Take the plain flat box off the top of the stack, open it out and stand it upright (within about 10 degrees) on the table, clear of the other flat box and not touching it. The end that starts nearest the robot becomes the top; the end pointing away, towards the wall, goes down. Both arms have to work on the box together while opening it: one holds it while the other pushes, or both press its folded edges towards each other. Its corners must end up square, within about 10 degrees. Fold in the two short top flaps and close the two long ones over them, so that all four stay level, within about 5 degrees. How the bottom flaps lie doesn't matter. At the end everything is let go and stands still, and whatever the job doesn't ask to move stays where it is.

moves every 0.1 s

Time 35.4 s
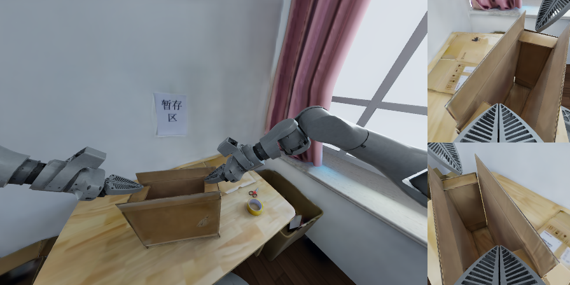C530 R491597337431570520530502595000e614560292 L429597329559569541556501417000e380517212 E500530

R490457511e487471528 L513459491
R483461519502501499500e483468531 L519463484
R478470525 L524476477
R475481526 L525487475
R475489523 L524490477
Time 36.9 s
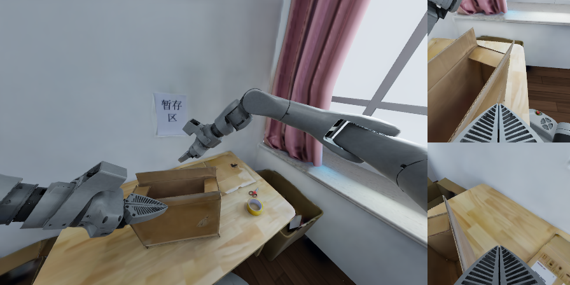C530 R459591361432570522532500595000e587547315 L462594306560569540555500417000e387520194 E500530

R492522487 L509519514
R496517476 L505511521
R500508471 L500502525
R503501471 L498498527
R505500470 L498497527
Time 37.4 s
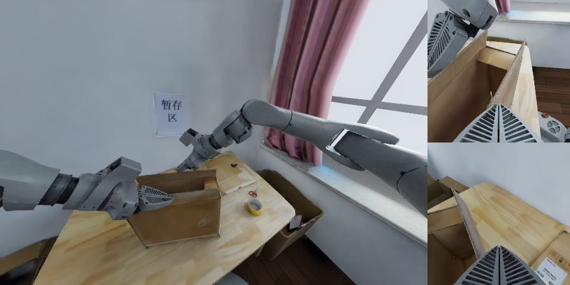C530 R458596349432570522532500595000e589552313 L463598317560569540555501416000e381520207 E500530

R506503472 L496501527
R507507476 L495505525
R504506486 L496505515
R503508491 L497506511
R503510491 L496509510
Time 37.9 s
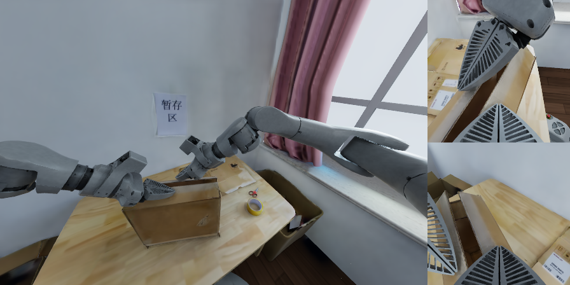C530 R460599340432570522531500595000e592555311 L461601326560569540555500416000e378520217 E500530

R504512491 L496509510
R503509495 L498505506
R502508498 L498504504
R502508499 L498505504
R502509498 L498506504
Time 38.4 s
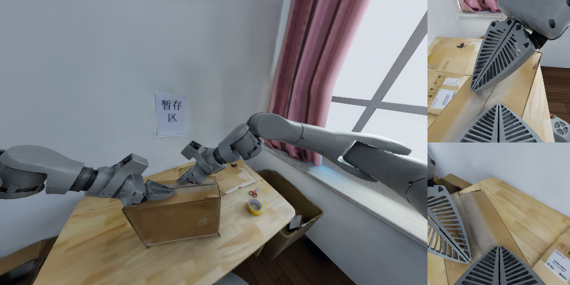C530 R462602339432570522531500595000e594557309 L460604328560569540555500416000e377521220 E500530

R502509498 L498505503
R502508497 L498504503
R501505498 L499502502
R501505498 L499502502
R501507498 L499503503
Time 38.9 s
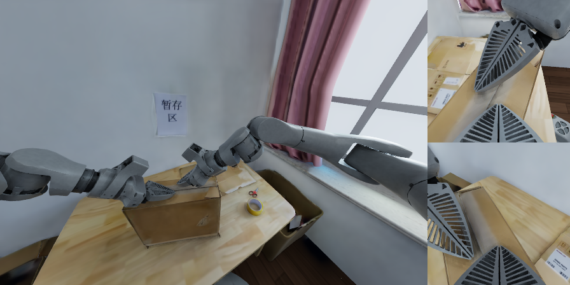C530 R462605338432570522532500595000e595558308 L459606328561569540555500416000e377521221 E500530

R501507498 L498503502
R501504498 L498503501
R500503498 L497503501
R500503498 L497503501
R500503499 L497503501
R500502499 L497503500
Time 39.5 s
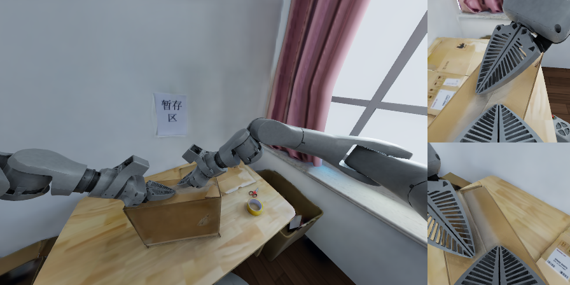C530 R462605338432570523532500595000e595559308 L460606329561568540554500416000e377521221 E500530

R500502498 L497503500
R500502498 L497503500
R500502499 L497503500
R500502499 L497503500
R500502499 L497503500
R500502499 L497503500
R501502499 L497503500
R501502499 L497503500
R502496499499500500514 L494496500499500501514
R504489499499500500508 L490490501499499501508
R515479499500499500527 L480480500500499500527
R524470501502499500521 L473473497500499499521
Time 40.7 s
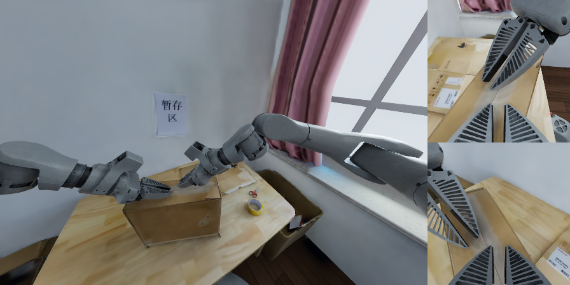C530 R464602337431570521531502595017e597557307 L456602328561569539554500416016e378520219 E500530

R535469500501500499534 L463471496501498500535
R541469498501500499525 L459471493500499501525
R539469500501501500521 L463469493500499500521
R534469500501501500510 L469468493500499500511
R523474501501501499505 L479474495501499500506
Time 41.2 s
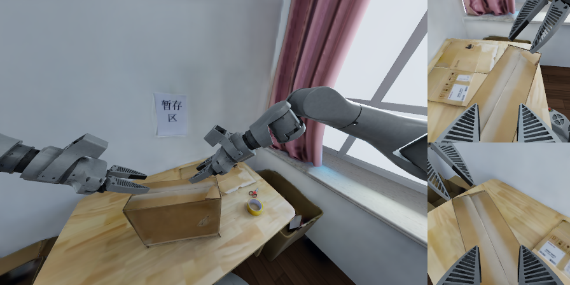C530 R482586334431570520530502595058e611546300 L438586325560569540555500416058e381518209 E500530

R514479501 L488482497
R507487503 L494490498
R503494504 L497496500
R502497502 L499498500
R501497502 L500498500
R501497502 L500498500
R501497502 L500498500
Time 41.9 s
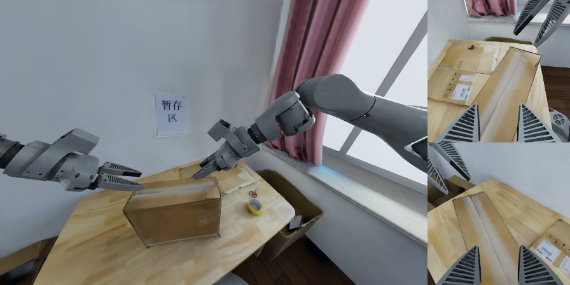C530 R484582334432570521531501595059e613543300 L436583324560569541555501417058e381518207 E500530

R501498501
hold
hold
hold
hold
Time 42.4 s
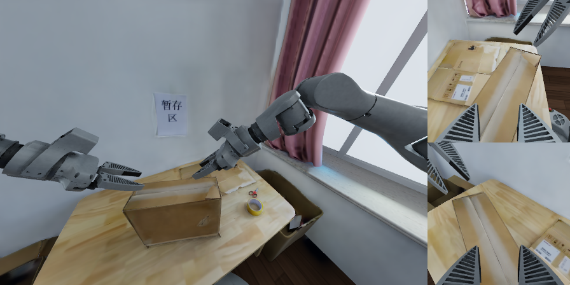C530 R484582334432570521531501595059e613543300 L436583324560569541555501417058e381518207 E500530

hold
hold
hold
hold
hold
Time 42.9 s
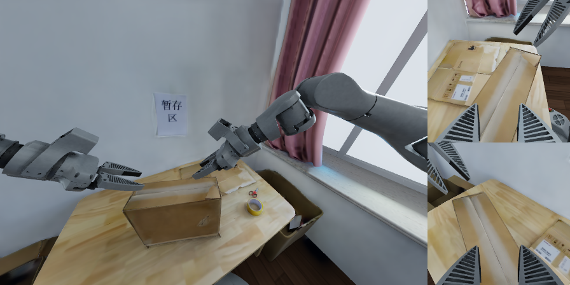C530 R484582334432570521531501595059e613543300 L436583324560569541555501417058e381518207 E500530

hold
hold
hold
hold
hold
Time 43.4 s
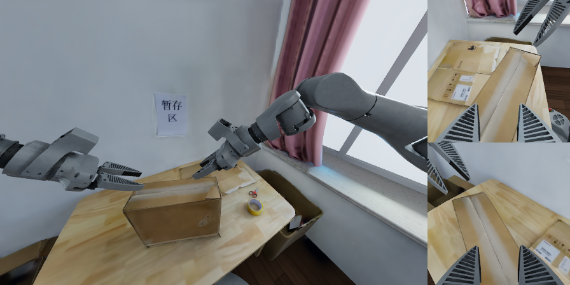C530 R484582334432570521531501595059e613543300 L436583324560569541555501417058e381518207 E500530

done
